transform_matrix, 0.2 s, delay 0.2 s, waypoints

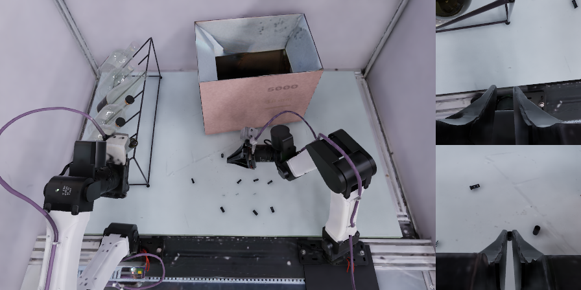R 290 1 62, 8 98 -18, 100 -8 -1, 6. L 131 295 206, 55 -7 -83, -13 -99 0, 19. Camera -183 9 954, 51 3 -86, 2 -100 -3
right matrix: 0.026 0.996 0.080 0.290 0.176 -0.083 0.981 0.001 0.984 -0.012 -0.178 0.062; gripper: 0.006
left matrix: 0.823 -0.129 0.553 0.131 -0.110 -0.992 -0.068 0.295 0.557 -0.005 -0.830 0.206; gripper: 0.019

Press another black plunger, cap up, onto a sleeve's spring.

right matrix: 0.004 0.997 0.079 0.293 0.174 -0.078 0.982 0.002 0.985 0.010 -0.174 0.064; gripper: 0.000
left matrix: 0.822 -0.129 0.555 0.131 -0.109 -0.992 -0.069 0.295 0.559 -0.003 -0.829 0.205; gripper: 0.020
